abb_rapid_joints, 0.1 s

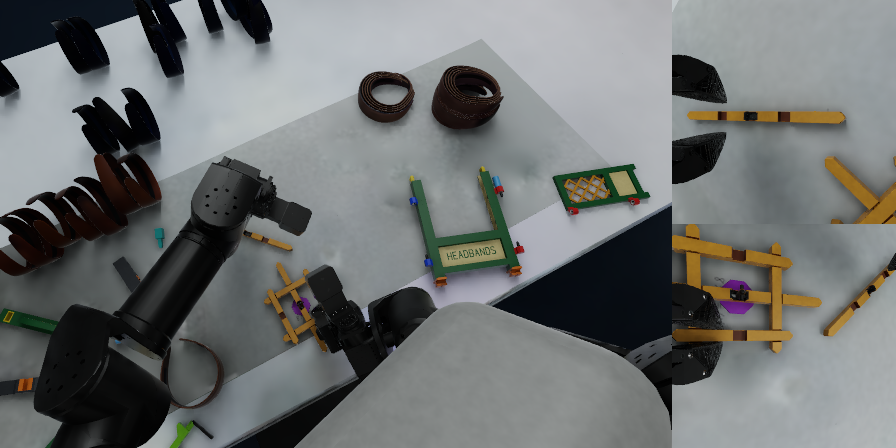R joints 1 -19 41 -118 -66 47 -70, 322 -31 16, 50 3 -87, 7 -100 0, 12. L joints -63 11 -80 -59 -43 8 -79, 557 66 53, 18 18 -97, -70 72 0, 30. Camera 165 21 872, 34 -17 -93, -44 -90 0
T_ROB_R: MoveAbsJ [1.0,-18.5,40.5,-118.0,-66.4,47.0,-70.4], vmax, fine, tool0;
T_ROB_R: g_MoveTo 11.7;
T_ROB_L: MoveAbsJ [-63.2,10.9,-80.5,-58.7,-42.9,7.8,-78.7], vmax, fine, tool0;
T_ROB_L: g_MoveTo 29.7;

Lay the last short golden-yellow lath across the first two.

T_ROB_R: MoveAbsJ [0.9,-18.5,40.6,-118.0,-66.6,47.1,-70.6], vmax, fine, tool0;
T_ROB_R: g_MoveTo 24.1;
T_ROB_L: g_MoveTo 30.1;
